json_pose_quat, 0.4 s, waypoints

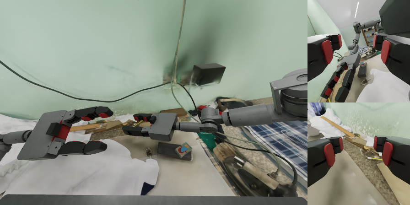R 606 149 90, 35 89 -29, 92 -38 -6, 106. L 387 181 296, -2 -98 18, -91 -6 -41, 106. Base. Camera 131 -1 588, 82 1 -58, 1 -100 0
{"right": {"position": [0.606, 0.149, 0.090], "rotation": [0.349, -0.679, -0.431, -0.481], "gripper": 0.106}, "left": {"position": [0.387, 0.181, 0.296], "rotation": [0.419, 0.341, -0.543, 0.643], "gripper": 0.106}, "base": [0.000, 0.000, 0.000]}

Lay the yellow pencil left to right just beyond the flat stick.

{"right": {"position": [0.608, 0.153, 0.082], "rotation": [0.348, -0.679, -0.432, -0.481], "gripper": 0.068}, "left": {"position": [0.387, 0.180, 0.296], "rotation": [0.422, 0.343, -0.543, 0.640]}}
